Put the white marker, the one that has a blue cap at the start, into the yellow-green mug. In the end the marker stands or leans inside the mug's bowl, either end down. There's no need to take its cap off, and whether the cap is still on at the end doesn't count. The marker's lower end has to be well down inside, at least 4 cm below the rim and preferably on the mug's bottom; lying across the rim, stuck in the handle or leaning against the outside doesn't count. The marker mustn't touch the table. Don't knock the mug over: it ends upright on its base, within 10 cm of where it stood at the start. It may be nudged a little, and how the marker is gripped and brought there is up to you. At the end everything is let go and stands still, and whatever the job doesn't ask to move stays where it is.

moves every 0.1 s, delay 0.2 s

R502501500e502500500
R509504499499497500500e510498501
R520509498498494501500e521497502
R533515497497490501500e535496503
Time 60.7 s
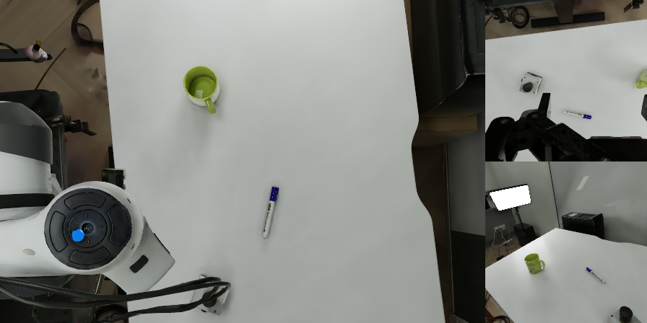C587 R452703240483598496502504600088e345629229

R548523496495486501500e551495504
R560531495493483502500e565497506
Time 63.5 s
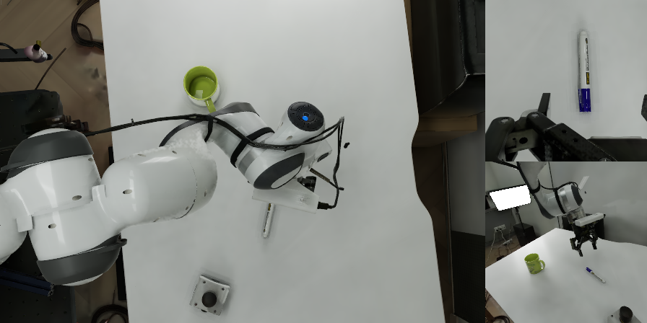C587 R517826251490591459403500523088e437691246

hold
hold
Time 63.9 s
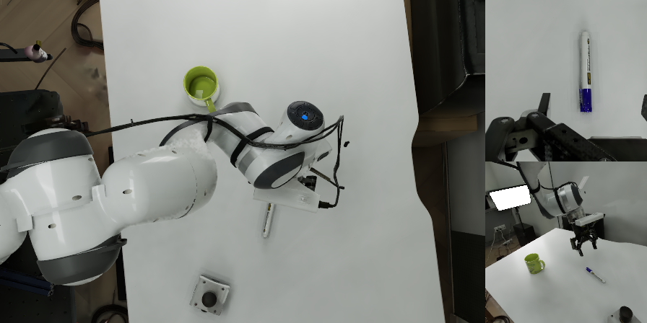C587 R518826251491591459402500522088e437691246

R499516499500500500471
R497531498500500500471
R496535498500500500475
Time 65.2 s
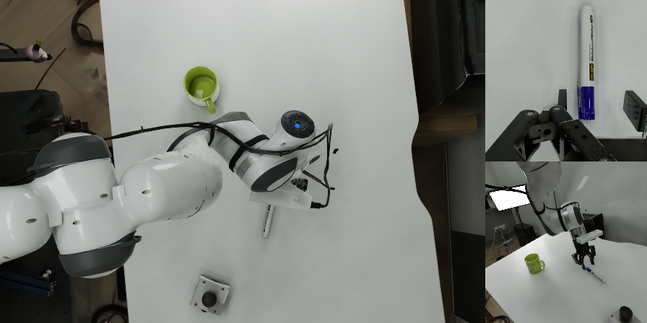C587 R515847251490591460402498521059e439707247

R503508498
R503509498
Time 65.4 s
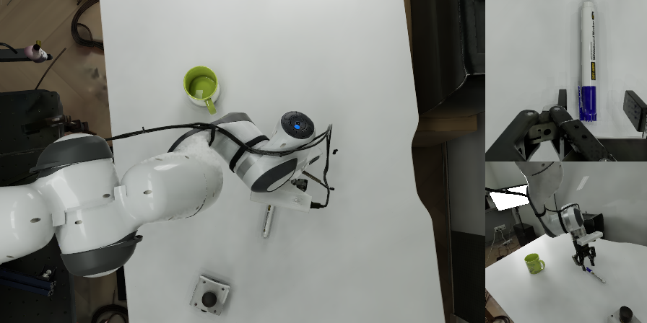C587 R515850251490591460402498521059e439709247

R503508498
R503508498
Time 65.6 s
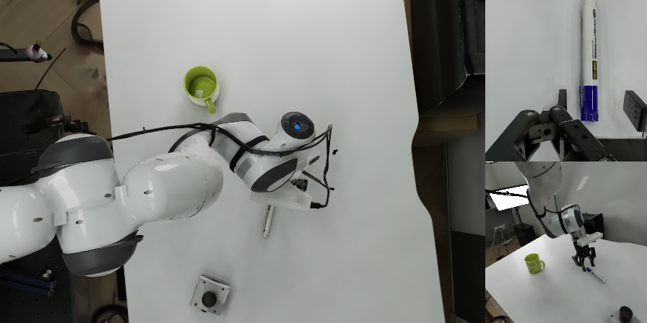C587 R515850251490591460402498521059e439710247

R503507497
R503504497
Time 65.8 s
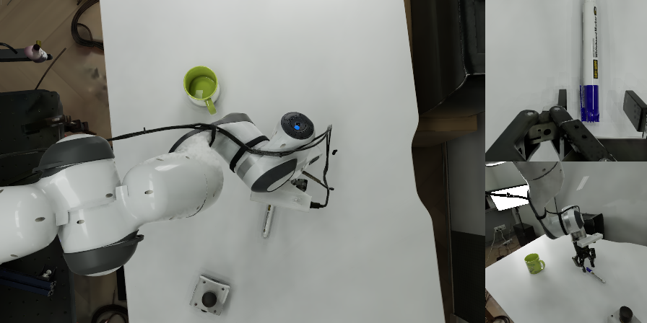C587 R515852251490591460402498521059e439711247

R502502497
R502501498
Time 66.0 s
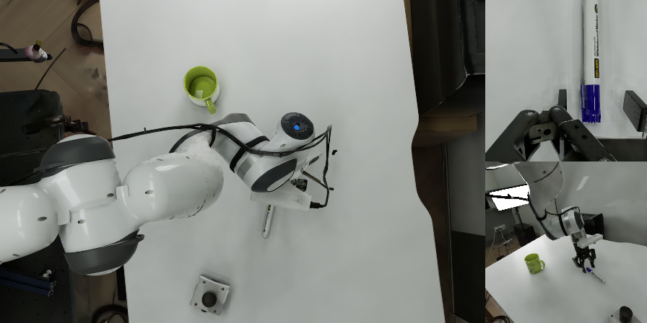C587 R516853251490591460402498521059e439713247

R502500498
R502500498
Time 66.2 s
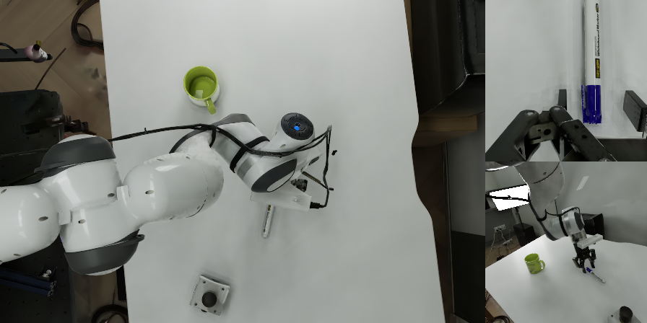C587 R516853251490591460402498521059e439713247

R501500498
hold
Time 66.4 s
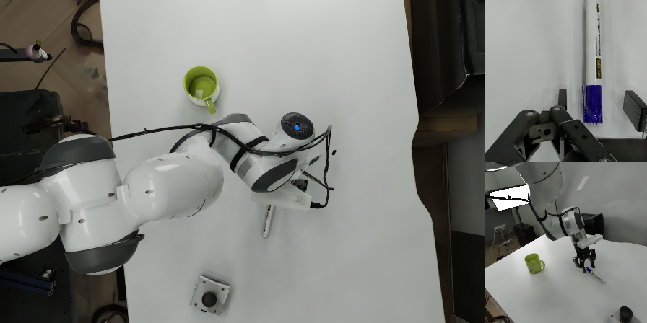C587 R516853251490591460402499521059e439713247

hold
hold
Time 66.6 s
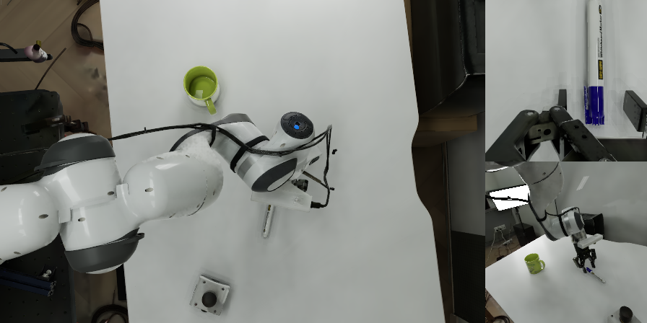C587 R516853250491591459402499520059e439713247

hold
hold
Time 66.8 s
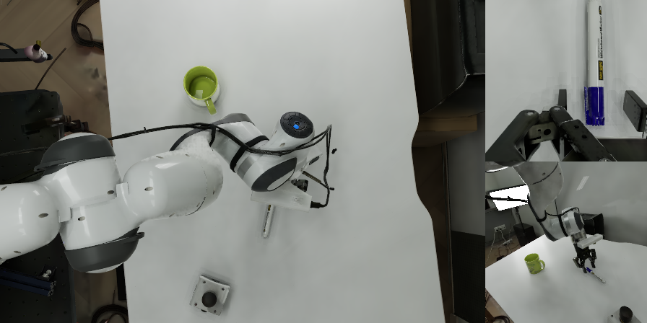C587 R516853250491591459402500521059e439713248

hold
R500500501500500500460
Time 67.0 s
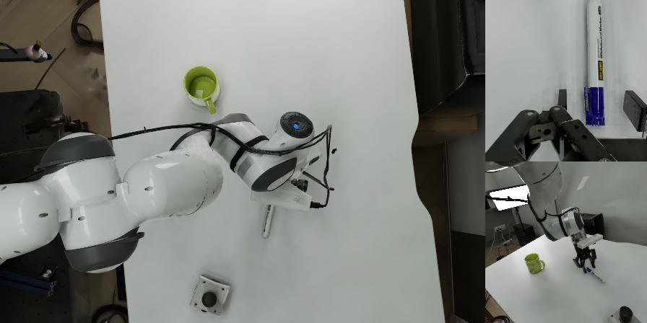C587 R516853250491591459402500521059e439713248

R500500501500500500460
R500500501500500500460
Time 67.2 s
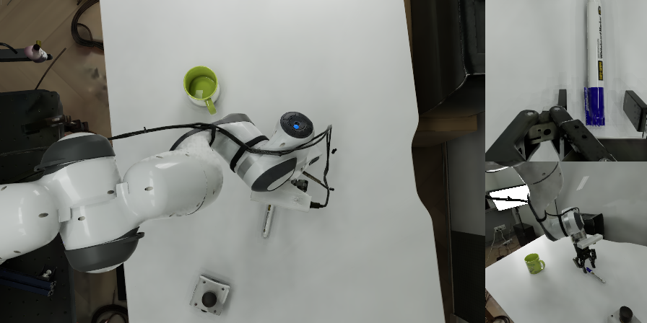C587 R516853250491591459402500521055e439713248

R500500500500500500460
R500500500500500500465
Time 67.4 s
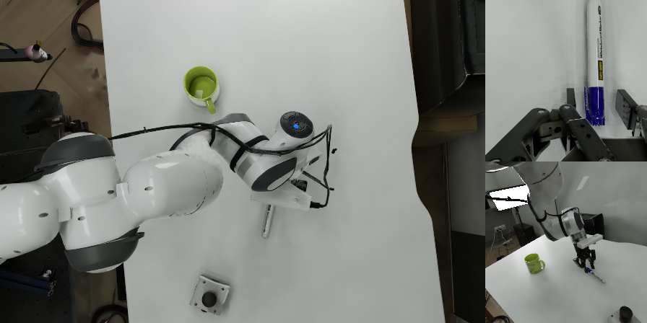C587 R516853250491591459402500521040e439713248

R500500500500500500475
R499500500500500500485
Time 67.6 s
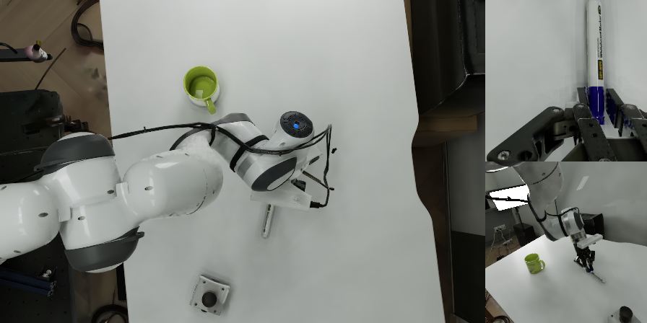C587 R516853250491591459402500521015e439713248

R499500500500500500485
R499500500500500500485
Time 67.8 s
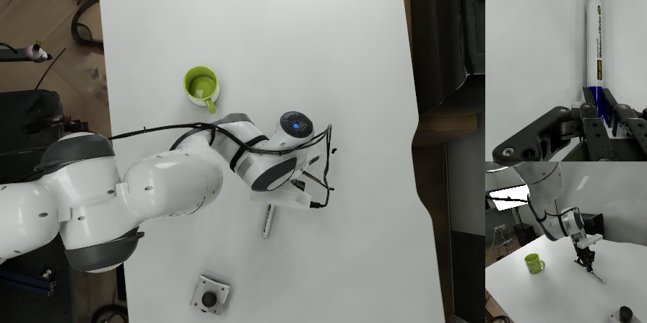C587 R517853250491591459402500521014e439713248

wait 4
R499493500
R499486500
R499471501
R498455501501500501490
R493437504504499501490
R488423507508499501490
